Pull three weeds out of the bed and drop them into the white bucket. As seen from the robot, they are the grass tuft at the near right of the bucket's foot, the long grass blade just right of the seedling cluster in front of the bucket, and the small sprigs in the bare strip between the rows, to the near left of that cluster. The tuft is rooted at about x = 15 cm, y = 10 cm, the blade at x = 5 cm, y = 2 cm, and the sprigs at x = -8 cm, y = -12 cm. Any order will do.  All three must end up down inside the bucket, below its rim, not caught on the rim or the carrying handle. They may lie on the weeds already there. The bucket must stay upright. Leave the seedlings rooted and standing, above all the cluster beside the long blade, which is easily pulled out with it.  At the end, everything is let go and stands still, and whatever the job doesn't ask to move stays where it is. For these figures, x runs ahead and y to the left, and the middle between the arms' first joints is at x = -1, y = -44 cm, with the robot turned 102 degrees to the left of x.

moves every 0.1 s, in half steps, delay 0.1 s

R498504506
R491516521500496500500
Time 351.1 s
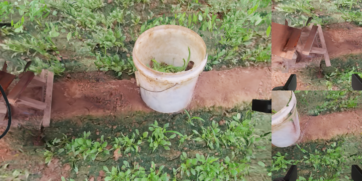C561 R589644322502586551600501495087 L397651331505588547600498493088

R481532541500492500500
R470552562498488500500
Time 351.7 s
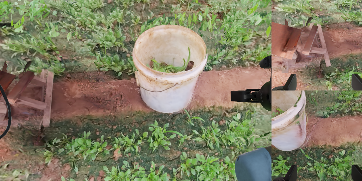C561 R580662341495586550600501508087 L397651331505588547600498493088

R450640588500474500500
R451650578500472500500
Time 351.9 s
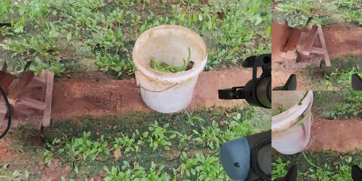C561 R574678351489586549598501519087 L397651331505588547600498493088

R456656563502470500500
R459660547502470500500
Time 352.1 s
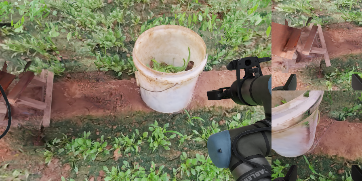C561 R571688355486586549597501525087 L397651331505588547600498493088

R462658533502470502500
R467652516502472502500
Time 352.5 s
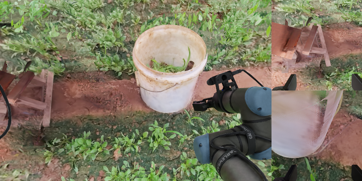C561 R565716359476585547590502543087 L397651331505588547600498493088

R480618479504476500500
R484600473504478500500
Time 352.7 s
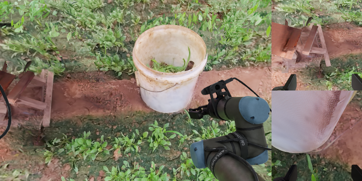C561 R563728358473584546587501550087 L397651331505588547600498493088

R488582471504482502500
R492564472504486502500
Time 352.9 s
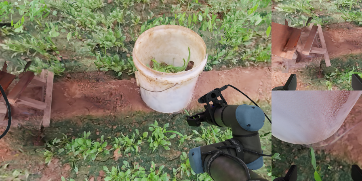C561 R562736355470584546584500555087 L397651331505588547600498493088

R494546478502490502500
R495528486502494500500
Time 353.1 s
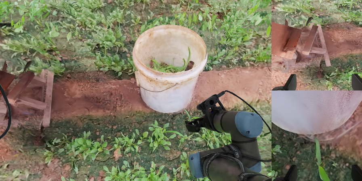C561 R561740353468583545582500558087 L397651331505588547600498493088

R498512494
hold
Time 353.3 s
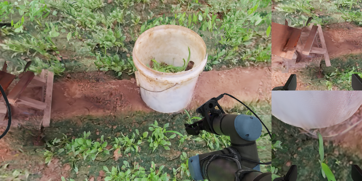C561 R561742352467583545581500559087 L397651331505588547600498493088

hold
hold
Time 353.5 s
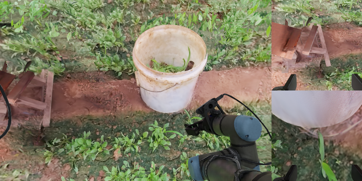C561 R561742352467583545581500559087 L397651331505588547600498493088

hold
R496508506
R489526517
R485534521
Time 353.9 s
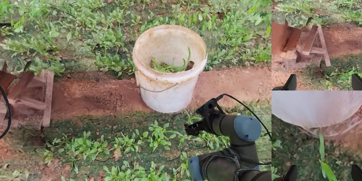C561 R560744353467583545581500559087 L397651331505588547600498493088

R489522515
R496506504
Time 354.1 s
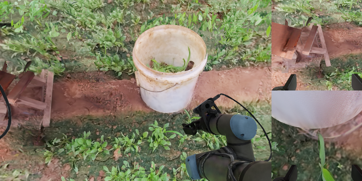C561 R559747355467583545581500559087 L397651331505588547600498493088

hold
hold
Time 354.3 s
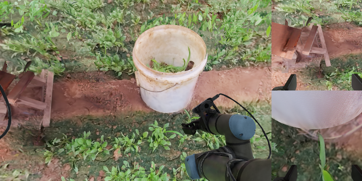C561 R559747355467583545581500559087 L397651331505588547600498493088

hold
R500498500500500500460
R500498500500500500460
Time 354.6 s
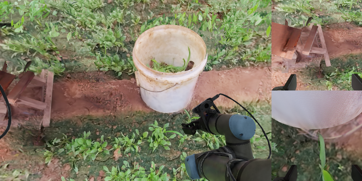C561 R559746355467583545581500559086 L397651331505588547600498493088

R500500500500500500460
R500500500500500500460
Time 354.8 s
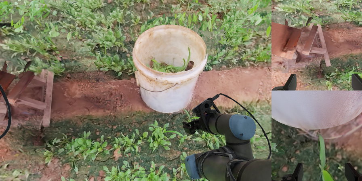C561 R559746355467583545581500559050 L397651331505588547600498493088

R500500500500500500460
R500500500500500500460
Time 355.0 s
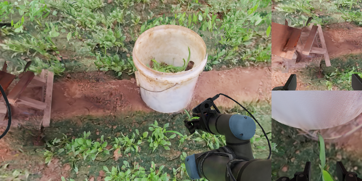C561 R559746355467583545581500559030 L397651331505588547600498493088

R500500500500500500470
R498500500500498500476
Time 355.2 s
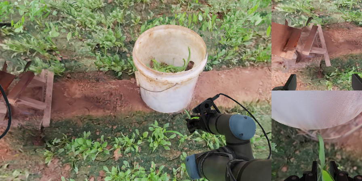C561 R559746355467583545581500559023 L397651331505588547600498493088

R498500500500498500476
R498500500500500500476
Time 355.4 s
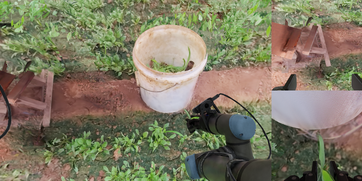C561 R559746355467583545581499559023 L397651331505588547600498493088

hold
hold
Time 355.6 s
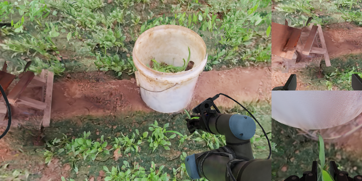C561 R559746355468583545581499559023 L397651331505588547600498493088

hold
hold
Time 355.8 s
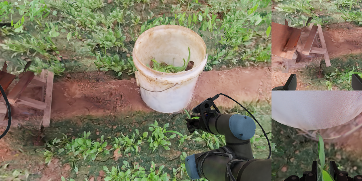C561 R559746355468583545581499559023 L397651331505588547600498493088

R498488500
R498474500
R500448498
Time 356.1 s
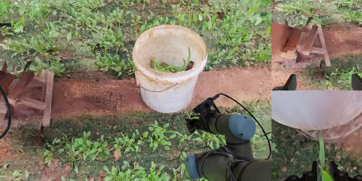C561 R559745355468583545581500559023 L397651331505588547600498493088

R502430496
R507402491500504502490
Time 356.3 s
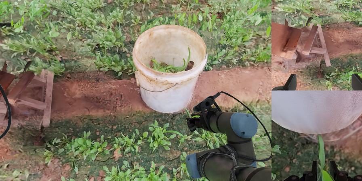C561 R559739354468583545581500559023 L397651331505588547600498493088

R511386489500508500490
R513376487500516500490
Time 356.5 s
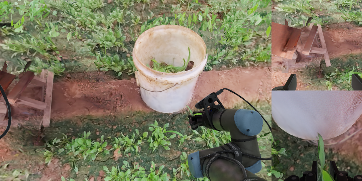C561 R560729353468583546582500557023 L397651331505588547600498493088

R513376485500520500490
R513378485500522500490
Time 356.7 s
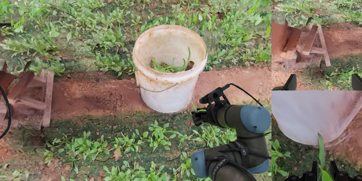C561 R562715351472583548586500551023 L397651331505588547600498493088

R513376487500522500490
R511376491500522500490
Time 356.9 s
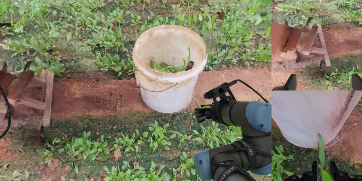C561 R562707350475583549589500546023 L397651331505588547600498493088

R508376493500524500490
R502376500500522500490
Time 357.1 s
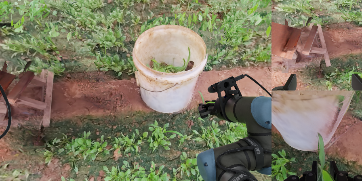C561 R563696350478583550592500539023 L397651331505588547600498493088

R496376506500522500490
R489376517500522500490
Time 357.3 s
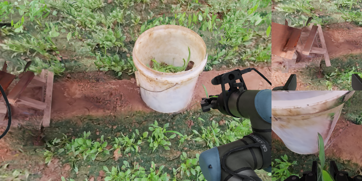C561 R563684350482584552594500533023 L397651331505588547600498493088

R484380525500524500490
R476384536500524500490
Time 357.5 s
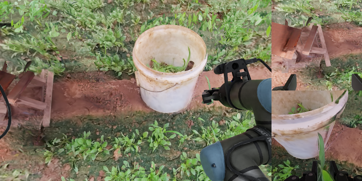C561 R562673352486584553597500526023 L397651331505588547600498493088

R471388544500524500490
R462396553500522500490
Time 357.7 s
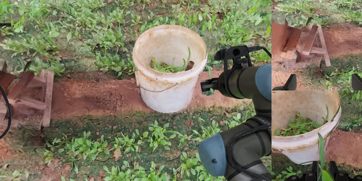C561 R558660357491584554599500517023 L397651331505588547600498493088

R458402559500522500490
R460420557500520500490
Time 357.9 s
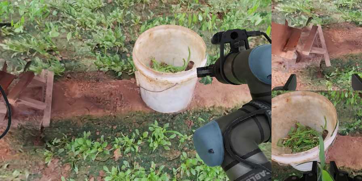C561 R555654361493584554599501512023 L397651331505588547600498493088

R464434553500518498490
R480466531500510498490
